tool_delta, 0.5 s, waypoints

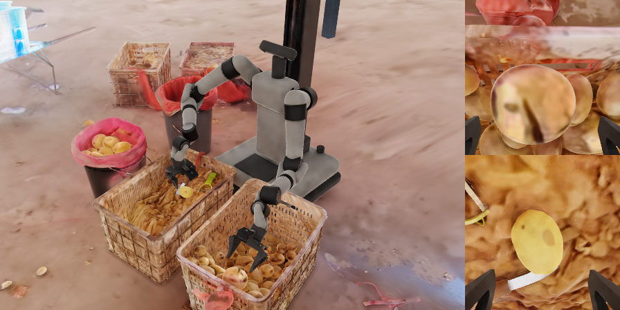R -216 1109 1410, 10 99 1, -75 8 -66, 71. L 26 1067 924, -50 62 -61, -79 -5 60, 89. Base. Camera 1364, 0 56 83, 100 0 0

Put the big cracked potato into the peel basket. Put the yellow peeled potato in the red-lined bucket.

R502497524500500500501 L486489529501498499500 B500500500
